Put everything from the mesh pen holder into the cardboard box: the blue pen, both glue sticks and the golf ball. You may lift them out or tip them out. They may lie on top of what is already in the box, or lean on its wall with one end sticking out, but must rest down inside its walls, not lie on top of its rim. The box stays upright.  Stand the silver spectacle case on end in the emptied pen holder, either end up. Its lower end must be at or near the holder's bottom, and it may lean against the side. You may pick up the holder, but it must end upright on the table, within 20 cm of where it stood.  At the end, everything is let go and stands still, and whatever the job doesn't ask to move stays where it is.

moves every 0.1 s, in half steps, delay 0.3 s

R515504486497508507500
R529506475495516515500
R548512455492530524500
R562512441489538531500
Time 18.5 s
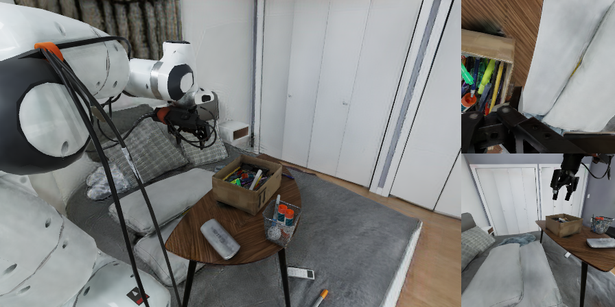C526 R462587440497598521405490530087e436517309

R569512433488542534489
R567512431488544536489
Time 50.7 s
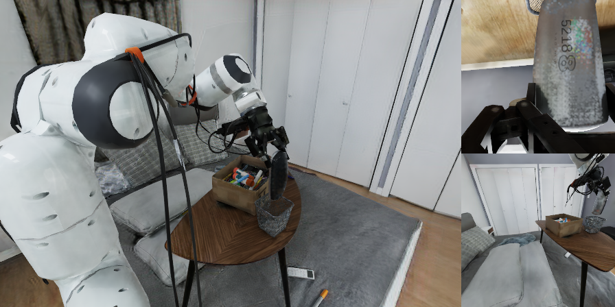C526 R533583398538576448580500560065e449519331

hold
hold
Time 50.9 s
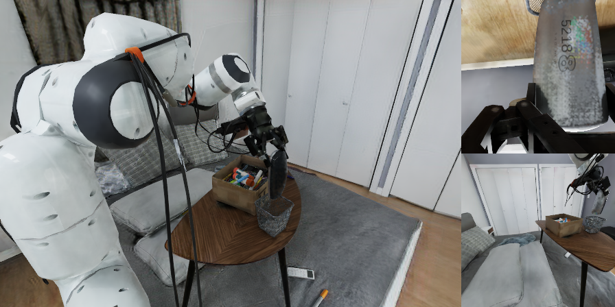C526 R533583399539576448580500560065e450519331

hold
hold
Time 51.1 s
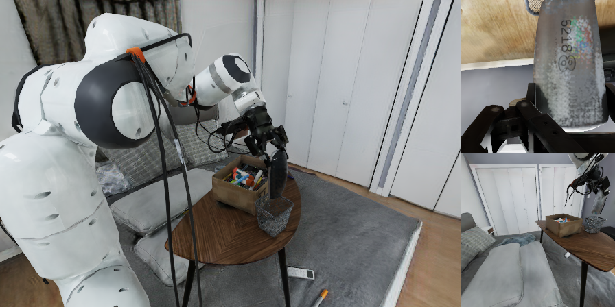C526 R533583399539576448580500560065e450519331

R502524499
R502550499499500503490
R503578501499500506490
R501600502497500507490
R502596503
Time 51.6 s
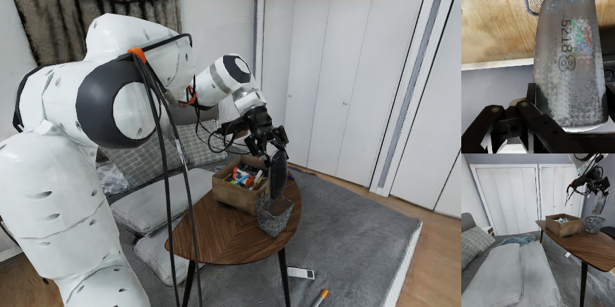C526 R533584399538576448580501559065e450519332

R502596503500498504490
R504594502500498504490
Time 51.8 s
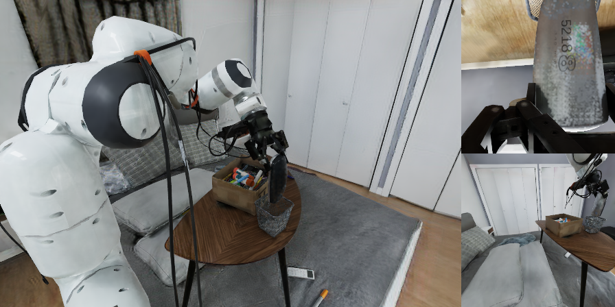C526 R533590399536576446581503559065e452520333

R504588502
R504584500
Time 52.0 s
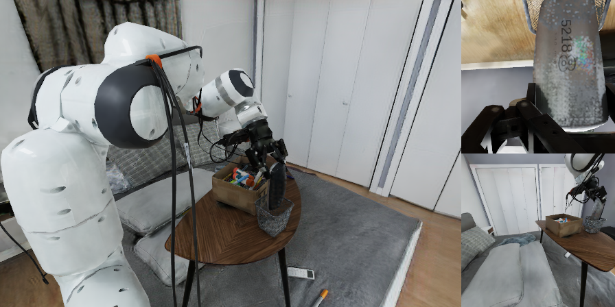C526 R533595399535576445581505558065e454520335

R506572498
R505560497504496500490
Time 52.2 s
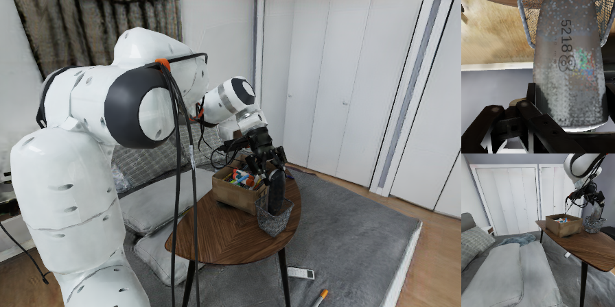C526 R533601400534576444581507558065e455521336

R502542496506496498490
R502526496506496498490
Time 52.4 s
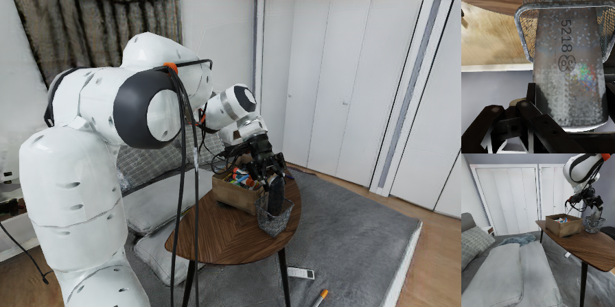C526 R533608400533575443581508558065e457522338

R502516496505496497523
R502512496505498497523
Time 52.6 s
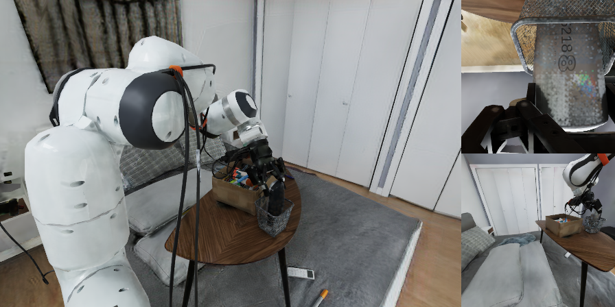C526 R533611400533575443581508558065e458522338

R502512496503498498523
R500512496504498500516
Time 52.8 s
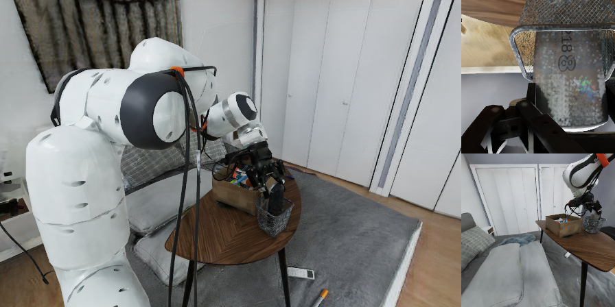C526 R533612400533576444581508558065e458522339

R500512496504496500506
R500512496
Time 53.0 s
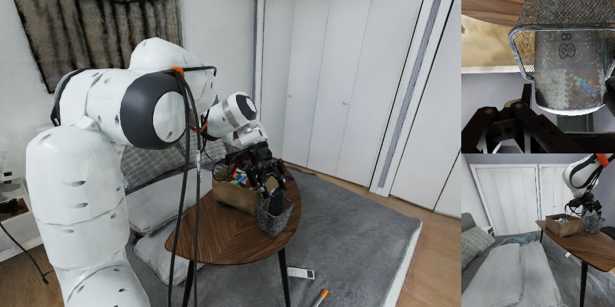C526 R533612400534575444581507558076e458522339

R497488502
R493460504
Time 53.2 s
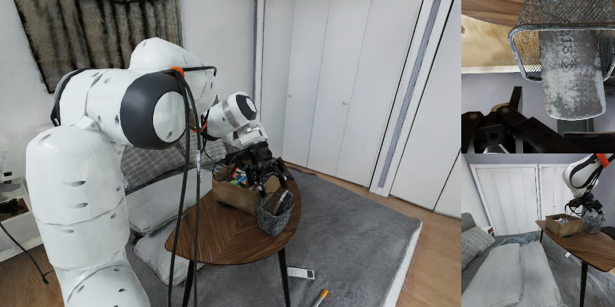C526 R533612400534575444581507558088e458522339

R489422512
R483392518
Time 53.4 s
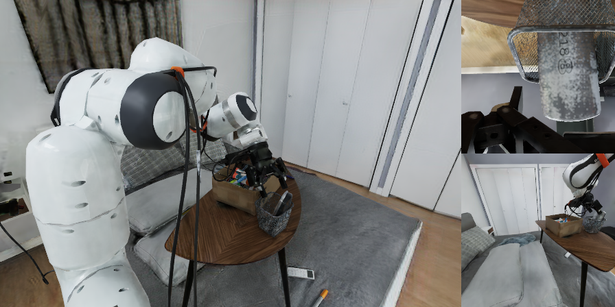C526 R533613400534576444581507559087e458522338

R479382518
R477386519
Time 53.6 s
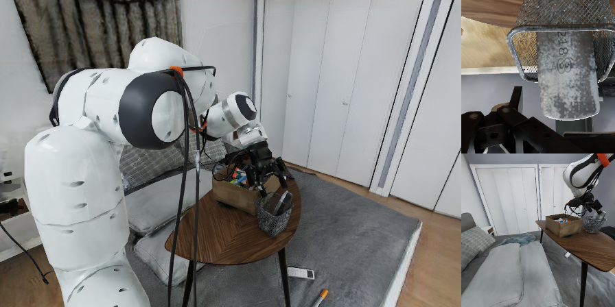C526 R533611401535576445581506559087e457522338

R480424513498500508500
R483458506498500508500
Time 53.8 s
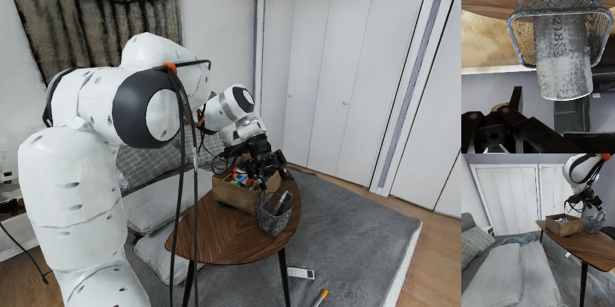C526 R533601403537576446581503559087e455521337

R487486501498500511500
R487498499498500511500
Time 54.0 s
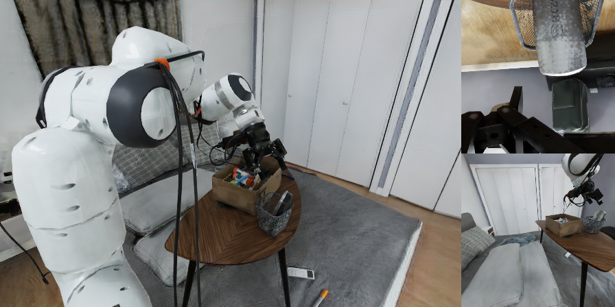C526 R532595404538575446581502559087e455521336

R488500500498500511500
R487500501498500511500
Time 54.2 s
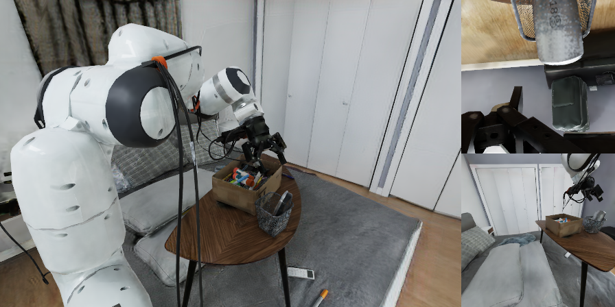C526 R532592404538575446581502559087e454521336

R489500502498500508500
R495500503
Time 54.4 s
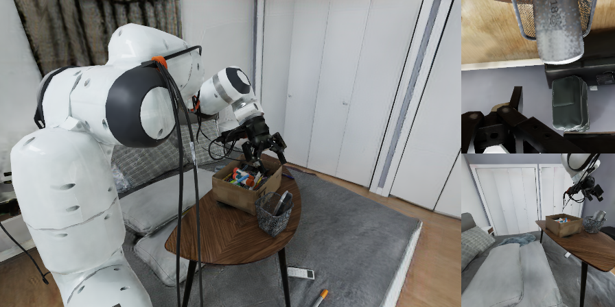C526 R532592404537575446581503559087e454521336

R498500504
hold
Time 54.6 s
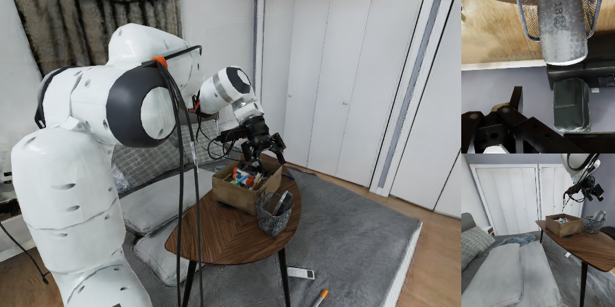C526 R531592404535576445581505559087e454521337

hold
hold
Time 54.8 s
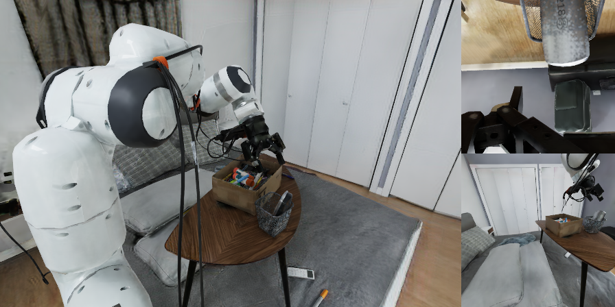C526 R530592404535576445580506559087e455521337

hold
hold
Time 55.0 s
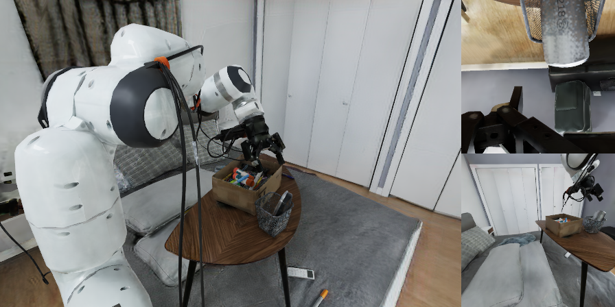C526 R530592404534576445580506559087e455521337

hold
hold
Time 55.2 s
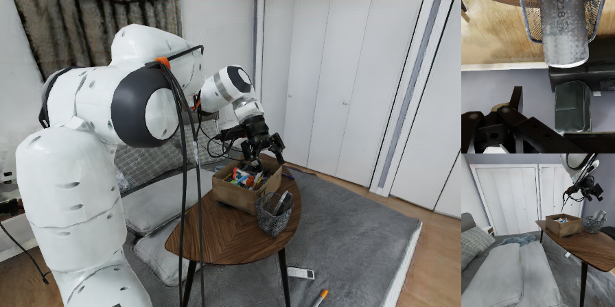C526 R530592405534576445580506559087e455521337

hold
hold
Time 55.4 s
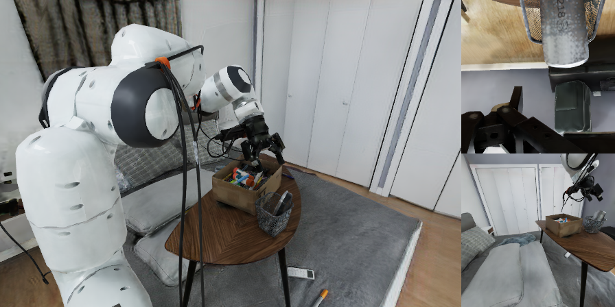C526 R530592405534576445580506559087e455521337

hold
hold
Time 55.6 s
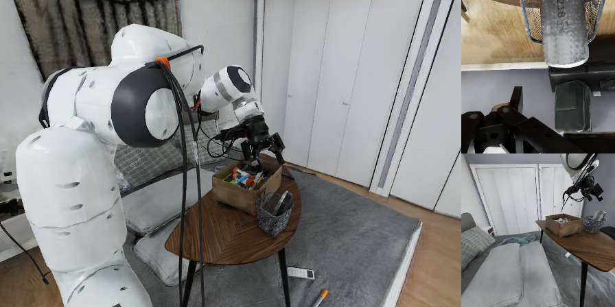C526 R530592405534576445580506559087e455521337

hold
hold
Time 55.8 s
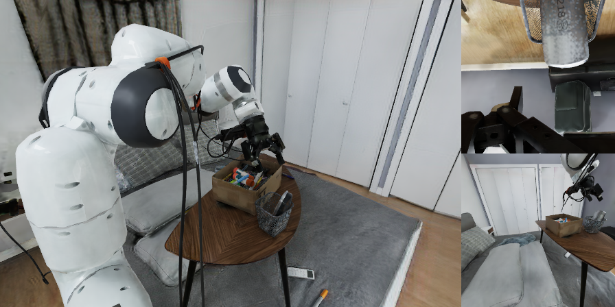C526 R530592404534576445580506559087e455521337

hold
hold
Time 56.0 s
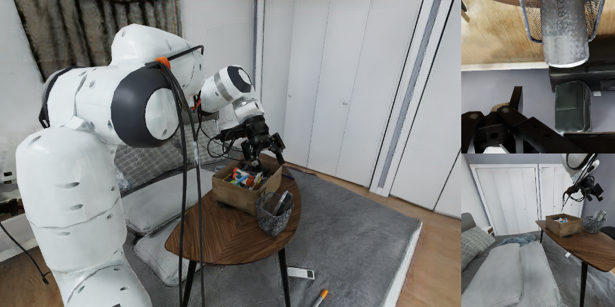C526 R530592404534576445580506559087e455521337

hold
hold
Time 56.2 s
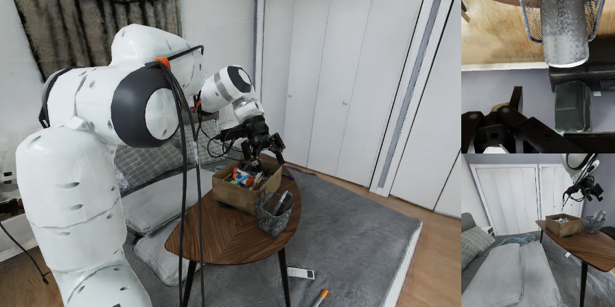C526 R530592404534576445580506559087e455521337

done
